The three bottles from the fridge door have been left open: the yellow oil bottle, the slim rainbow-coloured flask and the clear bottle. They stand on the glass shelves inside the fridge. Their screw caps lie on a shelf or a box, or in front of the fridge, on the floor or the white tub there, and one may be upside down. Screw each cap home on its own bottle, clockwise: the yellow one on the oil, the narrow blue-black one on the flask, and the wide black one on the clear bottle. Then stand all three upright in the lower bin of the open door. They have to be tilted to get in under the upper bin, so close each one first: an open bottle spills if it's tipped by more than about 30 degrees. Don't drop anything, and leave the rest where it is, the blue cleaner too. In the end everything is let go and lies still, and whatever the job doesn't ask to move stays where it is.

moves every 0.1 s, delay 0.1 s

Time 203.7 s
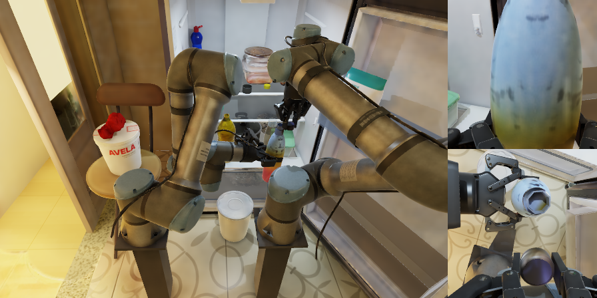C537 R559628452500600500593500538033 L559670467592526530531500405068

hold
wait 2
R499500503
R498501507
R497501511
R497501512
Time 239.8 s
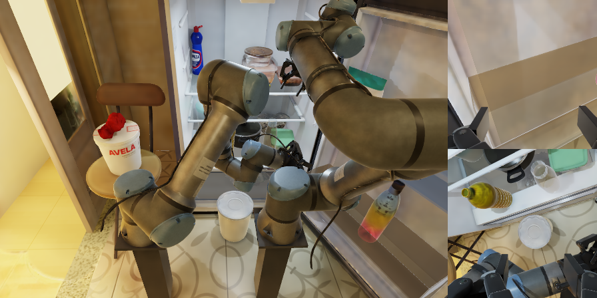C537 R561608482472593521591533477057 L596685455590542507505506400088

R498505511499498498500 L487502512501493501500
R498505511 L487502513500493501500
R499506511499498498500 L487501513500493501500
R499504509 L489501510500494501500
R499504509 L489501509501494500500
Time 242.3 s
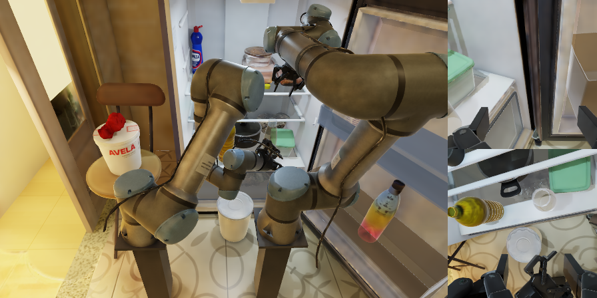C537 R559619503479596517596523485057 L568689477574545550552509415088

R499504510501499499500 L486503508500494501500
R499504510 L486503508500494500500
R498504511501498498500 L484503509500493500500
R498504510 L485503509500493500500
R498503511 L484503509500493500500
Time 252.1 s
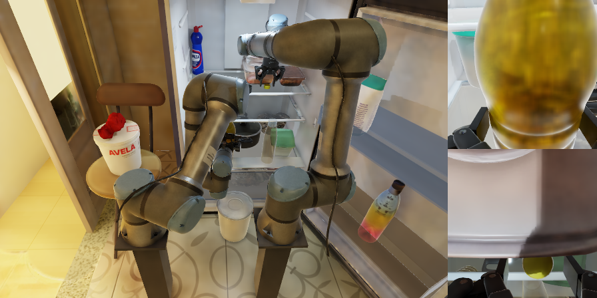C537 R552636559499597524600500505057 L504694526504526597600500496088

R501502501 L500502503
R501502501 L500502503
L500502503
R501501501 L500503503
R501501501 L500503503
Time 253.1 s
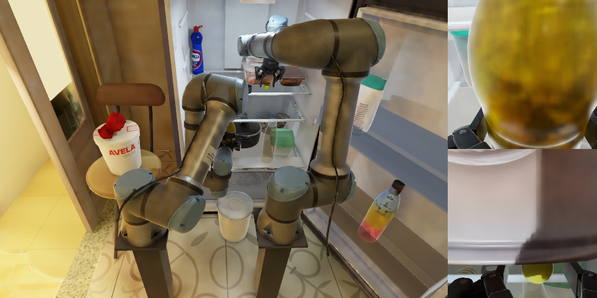C537 R553637560499597524600500505057 L504695529504526597600500496088

R500501500500500500460 L500502501500500500460
R500500500500500500460 L500502500500500500460
R500500500500500500460 L500502500500500500460
R500500500500500500460 L500502500500500500460
R500500500500500500468 L500502500500500500460
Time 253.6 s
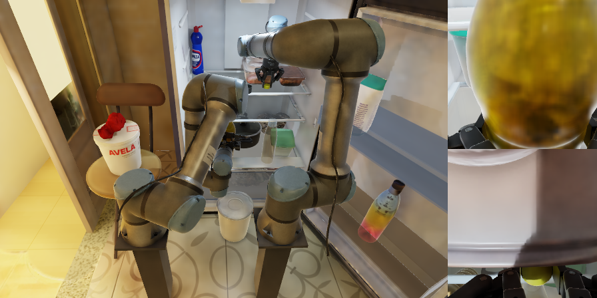C537 R553637560499597524600500505032 L504695529504525597600500496081

R500500500500500500468 L500502500499500500460
R500500500500500500468
hold
L500500500
hold
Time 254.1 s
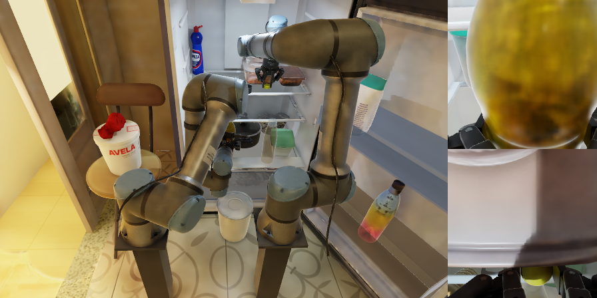C537 R553637560499597524600500505032 L504695529504526597600500496081

hold
hold
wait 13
R500493498 L500494500
R500487496 L501488500
R502481490500498500490 L503478498502501500490
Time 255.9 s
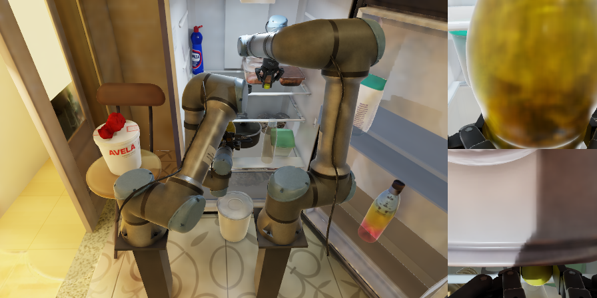C537 R553636560499597524600500505032 L504694529504527596600500496081

R504480485499497501490 L505473496502502499490
R505484482499496501490 L506474494502503499490
R506490483499496502490 L506478494502503499490
R505494485500496501490 L506482494502503500490
R506495485499496501490 L506482494502503500490
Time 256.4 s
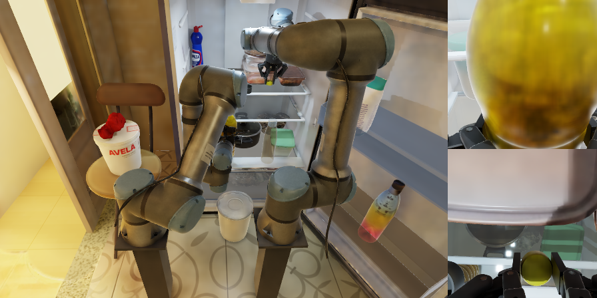C537 R555630553496597523599502510032 L506685527508525597600499492081

R505495485499496501490 L507482495502503500490
R504496489499497501490 L505487497
R503497488499497501490 L505487496501502499490
R504498487499497501490 L505486494501502499490
R505497483499496502490 L506483493502503499490
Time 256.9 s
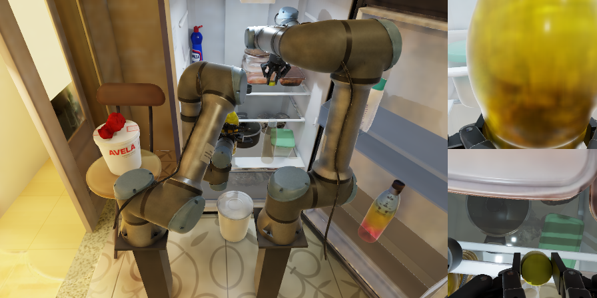C537 R556628548493598521599504515032 L508680525511524596599499489081

R505497484500496502490 L507483494502503500490
R505497483500496502490 L506482494502503500490
R505497484499496501490 L506482494502503500490
R504497484499495501490 L506484492502504499490
R503498484499494501490 L507484492502504499490
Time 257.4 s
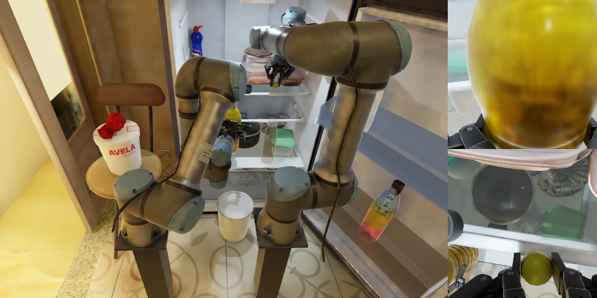C537 R559627541490598519597506522032 L511674522516522596599500484081

R503498483500494502490 L507484492501504499490
R504498483500494502490 L506483493502503500490
R504498482500495502490 L507485492501504500490
R503498483500494501490 L507485492502504500490
R503499483500495501490 L507484492502504499490
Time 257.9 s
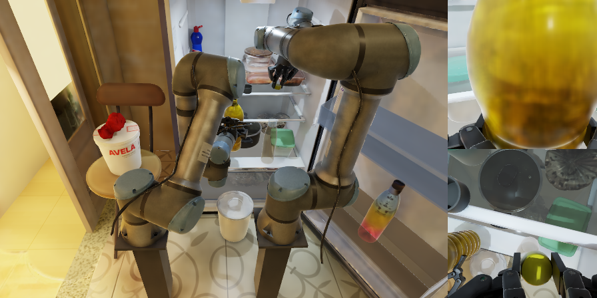C537 R560626533485597518595509530032 L514668518522521595598499478081

R502499489500496501490 L504489495
R502500488500495501490 L505489494501503500490
R501499487500493500490 L507490492501504500490
R501499483500490500490 L509487489501505501490
R501499483500490500490 L508488490501505500490
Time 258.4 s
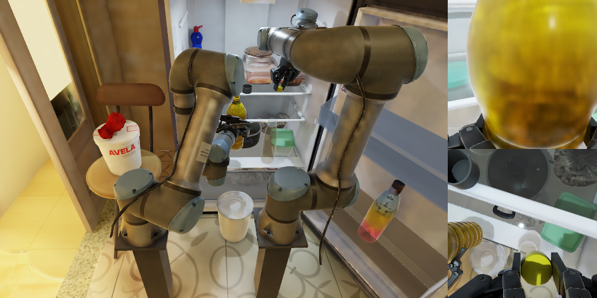C537 R561626527483597516591510540032 L517664515527520594596500473081

R501500485500492501490 L508488491501505500490
R500500486501489500490 L510493491499506500490
R499500487501485499490 L511496491499508501490
R498500490501486498490 L509498493499507501490
R497500494501485497490 L509501494499507501490
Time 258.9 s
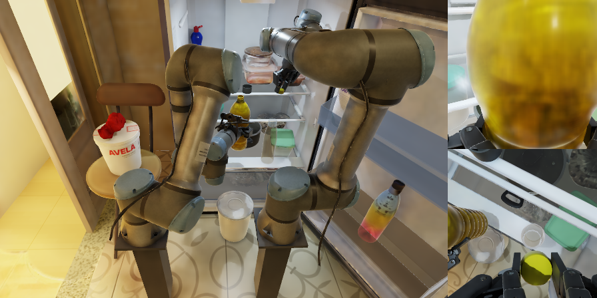C537 R561626521481597513582509557032 L521662511536522591593500463081

R496500497502484496490 L510504495498507501490
R497500498502486497490 L509504496498506501490
R496499499502486496490 L509504496498506501490
R495500498501483496490 L510504495498506501490
R496500498501486496490 L508504496499505501490
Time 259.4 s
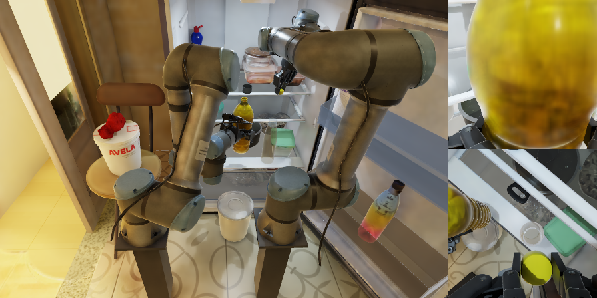C537 R559627520483598511567503574032 L525665509544526586589500454081

R497499497501486497490 L509501495499506500490
R497500496501484496490 L510499494500507500490
R496501492501478496490 L514498491499510500490
R497500490501479496490 L514495491500509500490
R498500492501486498490 L509495493500506500490
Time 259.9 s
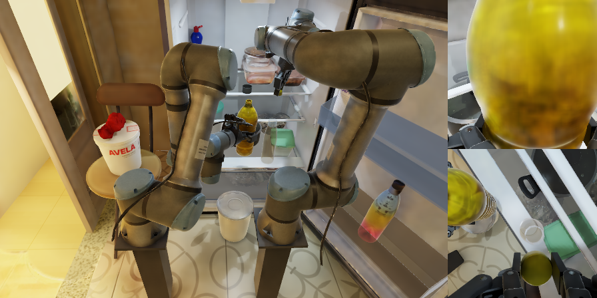C537 R558627518486599509545498589032 L530666506554528579583500444081

R499500491501487497490 L509494493501506500490
R499500490501485497490 L509494492501507500490
R499500490500486497490 L510493493501507500490
R498500490500485498490 L510494492501507500490
R498500490500484498490 L510494491501507500490
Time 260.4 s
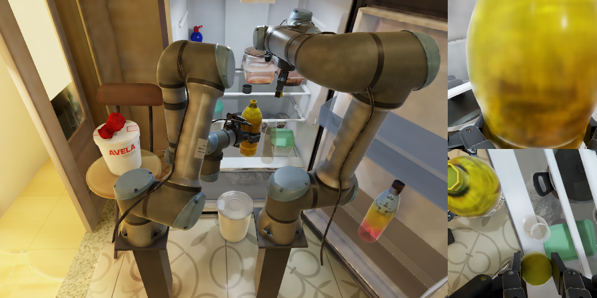C537 R558627514488599507525497597032 L534664503561528574577500436081

R498500492501485498490 L508495492501506500490
R498500492500485498490 L508496493501506500490
R497500491500483497490 L509497492501507500490
R497499490500478496490 L512497489501510500490
R496499491501478496490 L512498489500510501490
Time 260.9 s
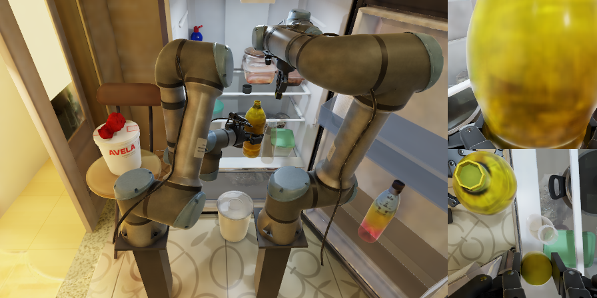C537 R557627510491599504497496600032 L539664499569528566569501428081

R497500491501478497490 L512499489500510501490
R496500491500478497490 L511499489500509501490
R497500492500478497490 L511499489501509500490
R496499492499478497490 L511499489500509500490
R496498492500478497490 L511499488501510500490
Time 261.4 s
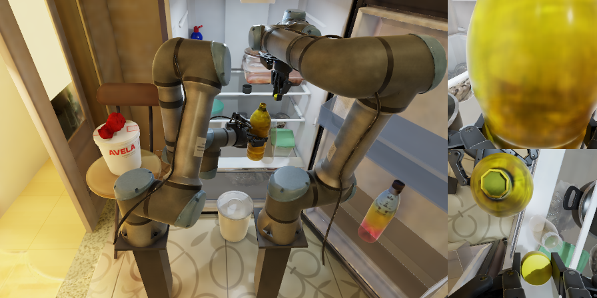C537 R556627506494600502464496593032 L544664494578529555557501418081

R496499491499478497490 L511499488500510500490
R497498492499478498490 L511498488501510500490
R497500491498478498490 L511499487501510500490
R497499492498478498490 L510498487502510500490
R497499492498478498490 L510498488501509500490
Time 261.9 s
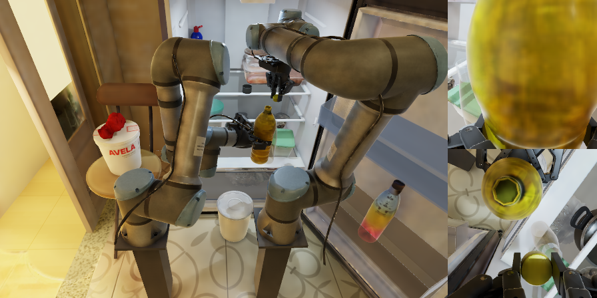C537 R554626503498600498434500575032 L549664488586530542544502410081

R497499491498478498490 L509499488501509500490
R497498491498478499490 L509498488501509500490
R497499491497478499490 L509499488501510500490
R497500491496478499490 L509499489501509500490
R496499491496478499490 L509499489501509500490
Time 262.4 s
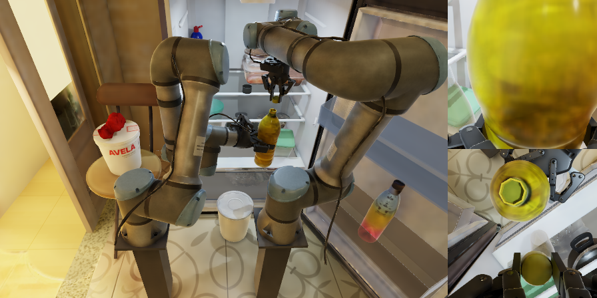C537 R553626499501600494413504549032 L553665482591530530531502405081

R496499492497479500490 L508499489501508499490
R498499494498486500490 L506499492501506499490
R498499495498488501490 L505499493501505499490
R497499495497488500490 L505499493501505500490
R496498494497485501490 L506500491500506500490
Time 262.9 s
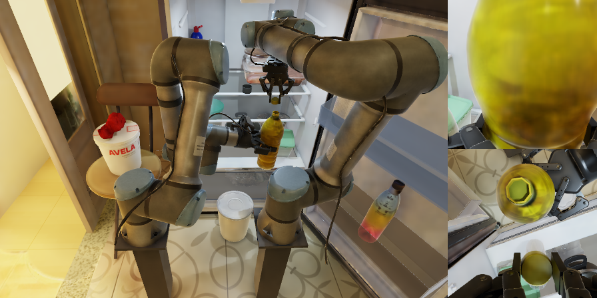C537 R552626496503599490403506525032 L555665479593529521521502402081

R497499497498491500490 L505498494501504499490
R498499496498492501490 L504498495501504499490
R498498496497491501490 L504498495501504499490
R497498495497488501490 L505500494500505499490
R498498496497490501490 L505498495500504499490
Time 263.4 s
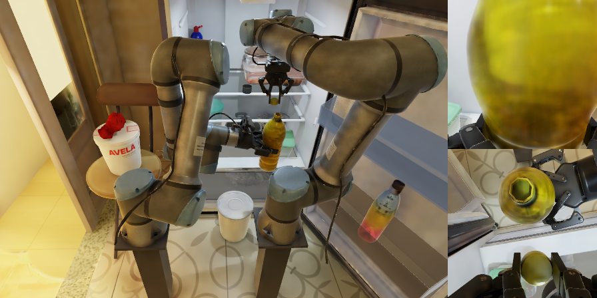C537 R552625494504599486401505509032 L557665476595529515515502401081

R498499496498491501490 L504499496500504499490
R498498496497491501490 L503498496500504500490
R498499496497491501490 L503498498501504499490
R498498496497492501490 L503497498
R498499496498493501490 L502498499500502499490
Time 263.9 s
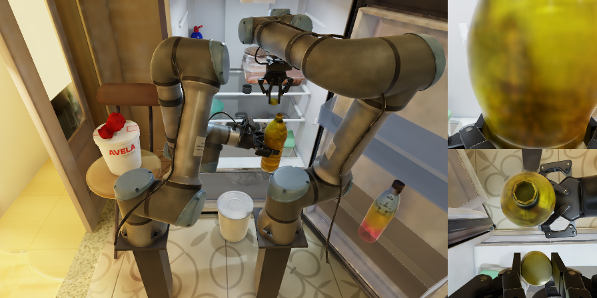C537 R551625492505598482400504495032 L559665475596528509509502400081

R498498497499495500490 L502498498
R499499498499496500490 L501498500500502499490
R499498498498496501490 L501497501
R499498497498496501490 L501497501
R499499497498496501490 L501498501500501499490
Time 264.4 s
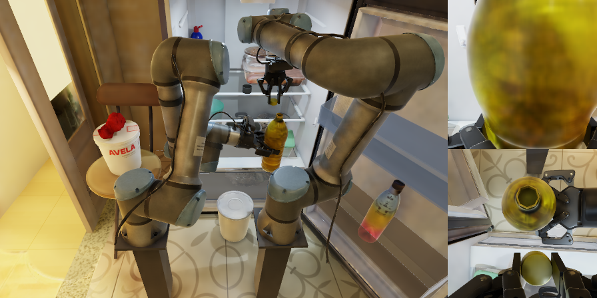C537 R550624491505598480401502488032 L559665475596527508508501400081

R500499497499496500490 L501498501
R500499497498496501490 L500498501
R499498497498496501490 L500499501500501500490
R499498498498496501490 L500498502
R499498498499496500490 L501497502500502499490
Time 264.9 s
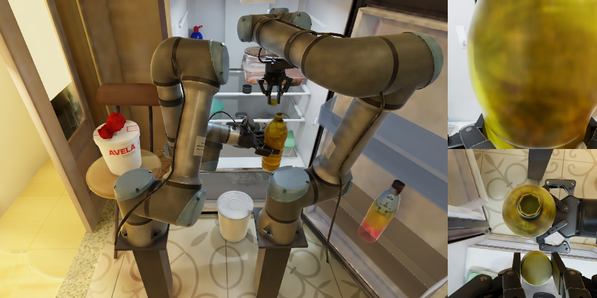C537 R550624489505597478402501482032 L559665475596527506506500400081

R499499498499496501490 L500497502
R499499498499497501490 L500497501
hold
hold
hold
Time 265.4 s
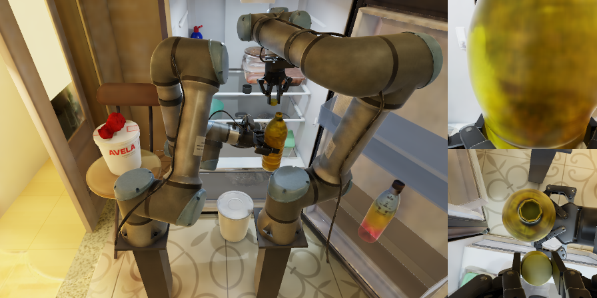C537 R550624489505597476402500478032 L559665476596526505505500400081

hold
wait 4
R501500496
R502499492
R503499489
R503499489
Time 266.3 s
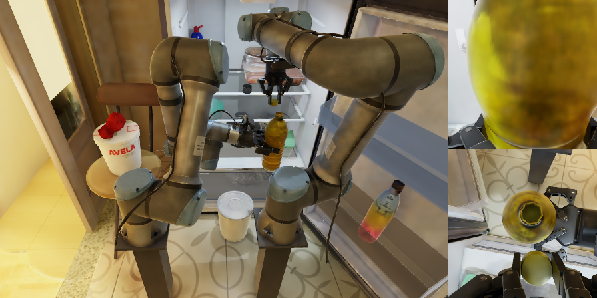C537 R551623487505597476402500478032 L559664475596526505505500400081

R503499489
R503499488
R503499488
R502500490
R502499490
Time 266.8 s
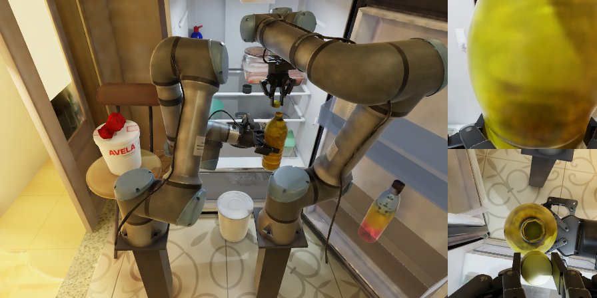C537 R552623482505597477402500478032 L559664475596526505505500400081

R502499490
R503499489
R503500489
R503500488500500501490
R503499488
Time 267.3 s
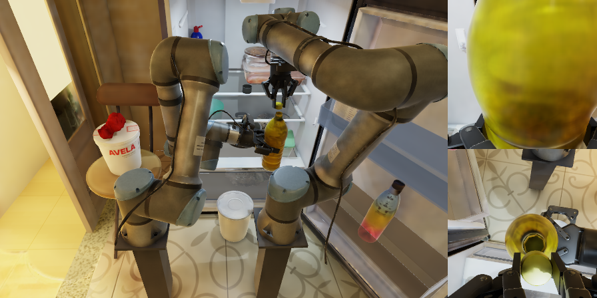C537 R554622477505597477402500478032 L559664475596526505505500400081

R503499489
R503499491
R502503494
R501507497
R500508499
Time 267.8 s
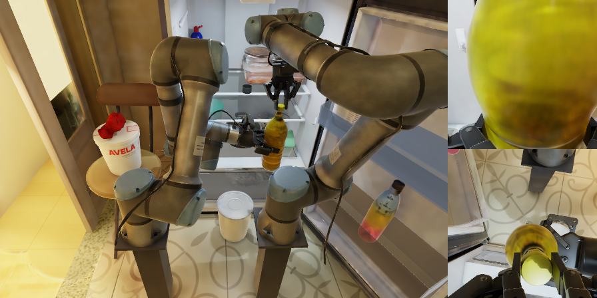C537 R555623474504597476402499478032 L559664475596526505505500400081

R499507500
R499506500
R500507500
R500506500
R500505500
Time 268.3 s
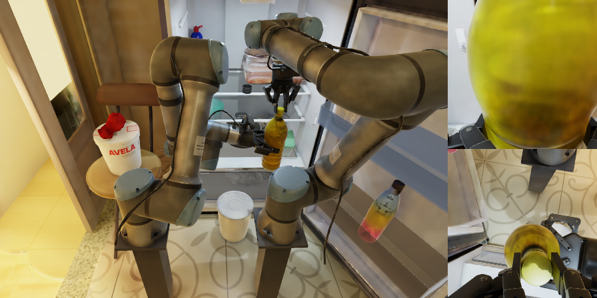C537 R555626474504597476402499478032 L559664475596526505505500400081

R500503500
R500502500
R500502500
R500502500
R500502500
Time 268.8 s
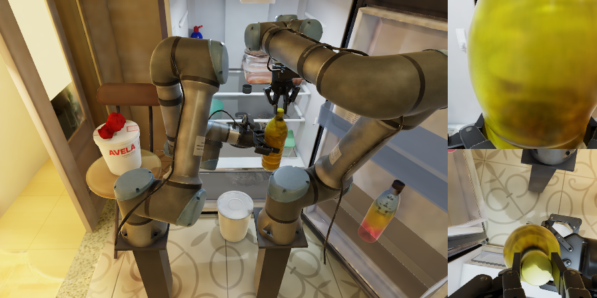C537 R555627474504597476402499478032 L559664476596526505505500400081

hold
R500502500
hold
R500502500
R500502500
R500502500
R500502500
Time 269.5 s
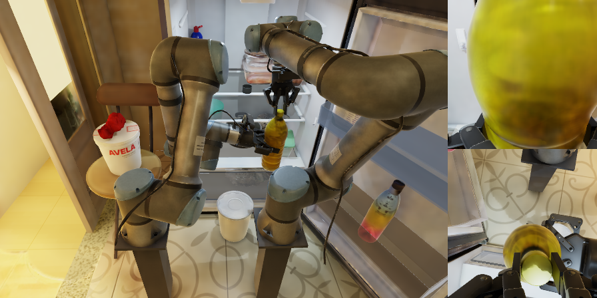C537 R555628474504597477402499478032 L559664476596526505505500400081

R500502500
R500503500
R500500500
hold
R500499499
hold
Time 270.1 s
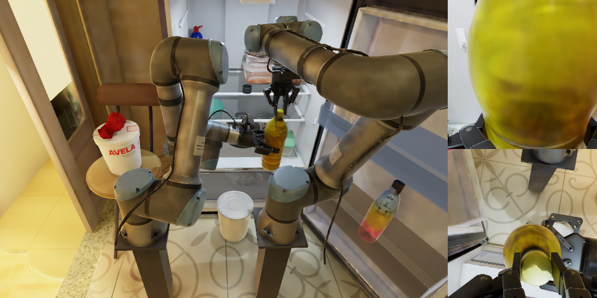C537 R555628474504597477402499478032 L559664476596526505505500400081

R500500500500505500490
R499500500500511500490
R499500500500516500490
R499500500500516500490
R500501500500515500490
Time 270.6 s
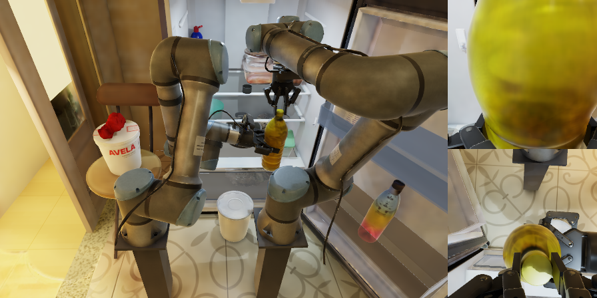C537 R554627474501597476400499494032 L559664475596526505505500400081

R500502500500515500490
R500503500500515500490
R499502500500516500490
R499502500499515500490
R499501499499515500490
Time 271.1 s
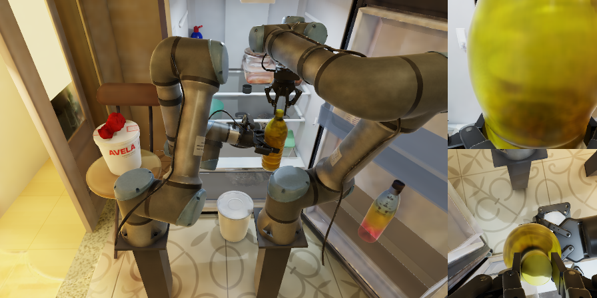C537 R554628474495597477402499518032 L559664476596526505505500400081

R500501499499515501490
R500501500500516500490
R500501500500516500490
R500501500500515500490
R500501500499515500490
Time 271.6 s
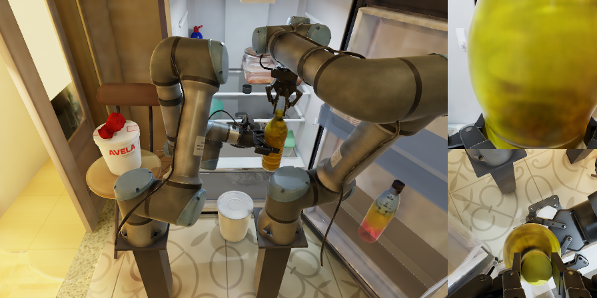C537 R554628474489597479409499540032 L559664476596526505505500400081

R500501500499515500490
R500501500499516500490
R500501500500516500490
R500501500500516500490
R499501500500515500490
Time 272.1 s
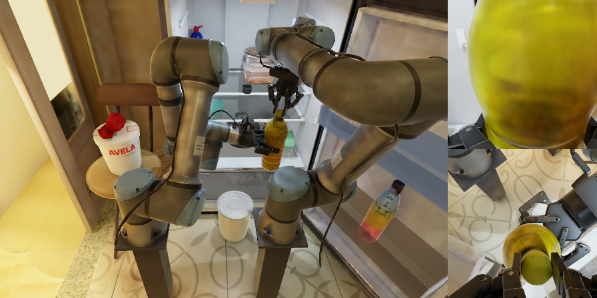C537 R554628474484597481421499561032 L559664475596526505505500400081

R500501500499515500490
R500501500499515500490
R500501500500515500490
R500501500500515500490
R500501500500515500490
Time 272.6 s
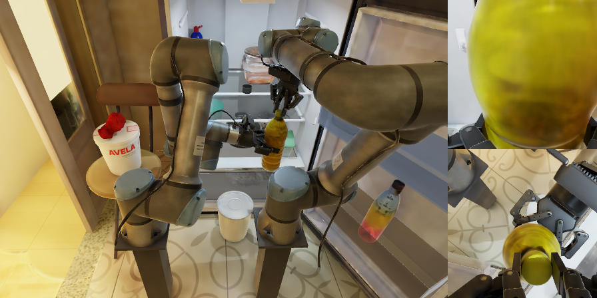C537 R553628475480597486437499578032 L559664475596526505505500400081

R500500500499516500490
R500501500500516500490
R500501500499516500490
R500501500500515500490
R500501500499515500490
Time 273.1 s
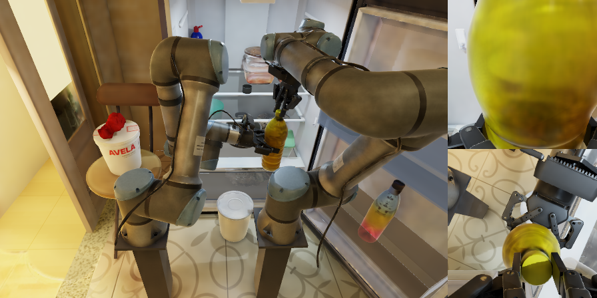C537 R553628475477597490458499591032 L559664475596526505505500400081

R500501500500515500490
R500500500500515501490
R499501500500515500490
R499501500500516500490
R499503500499516500490
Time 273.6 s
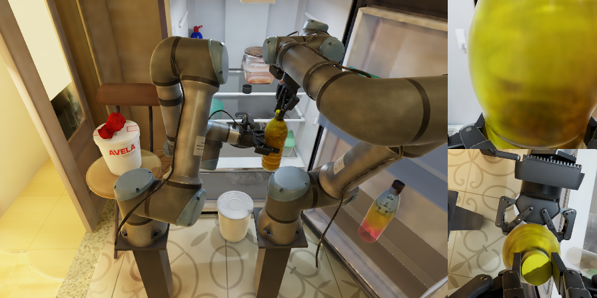C537 R553628475475597496481499598032 L559664475596526505505500400081

R499502501500515501490
R499502501499515501490
R499501500500515500490
R500501500499516500490
R500502500500515500490
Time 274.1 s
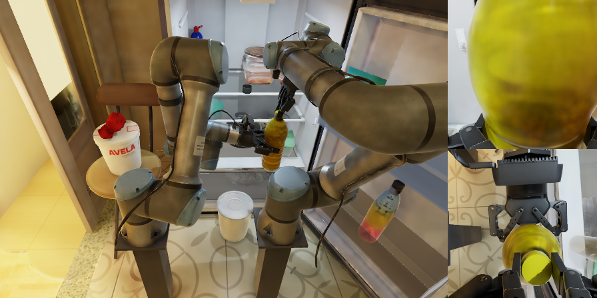C537 R553629475474597502505499600032 L559664475596526505505500400081

R500502500499515500490
R500502500500515500490
R499502500500515500490
R499502500500515500490
R499502500499515500490
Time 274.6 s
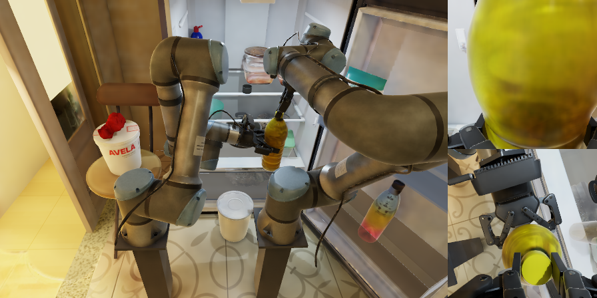C537 R553629476475597508528500596032 L559664475596526505505500400081

R500501500499515500490
R500501500500515500490
R500501500500515500490
R500501500500515500490
R500501500499515500490
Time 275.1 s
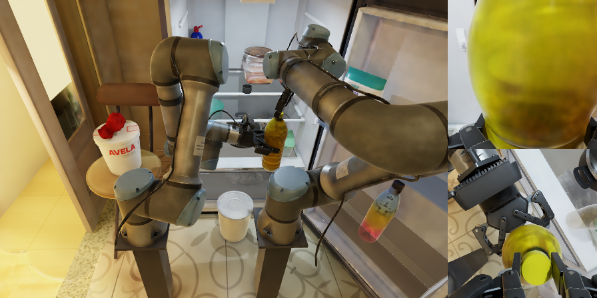C537 R553629476477597513550500587032 L559664476596526505505500400081

R500502500499515500490
R500502500499515500490
R500502500500515500490
R500502499499515500490
R500502499499516500490
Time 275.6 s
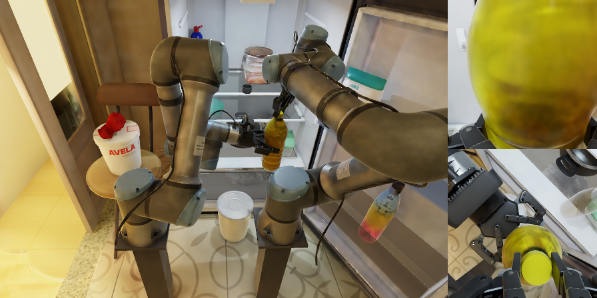C537 R553629476481597518569500572032 L559664476596526505505500400081

R500502499499516500490
R500502499500515500490
R501502499499515500490
R501502499499515500490
R501501499499515500490
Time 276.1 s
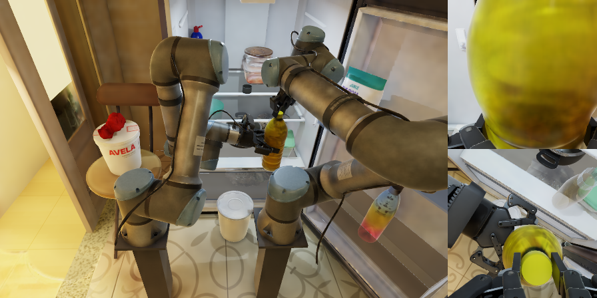C537 R553629476485597521585501553032 L559664475596526505505500400081

R500501499499515500490
R500501499499515500490
R500502500499515500490
R500500500500500500490
R500500500500500500490
